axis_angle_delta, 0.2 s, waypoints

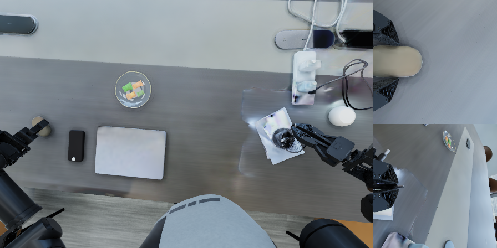R 142 -413 112, 73 45 -52, 36 -89 -27, 7. L 501 571 15, 39 14 -91, 32 -95 -1, 58. Camera 290 -98 787, 0 7 -100, -35 -94 -6

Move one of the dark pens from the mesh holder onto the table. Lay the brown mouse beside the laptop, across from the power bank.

right position: 0.5 -0.2 1.0; rotation: 0.06 -0.30 -0.95 0.4; gripper: 0.0
left position: 0.0 0.0 1.0; rotation: 0.07 0.86 -0.51 0.1; gripper: 4.3
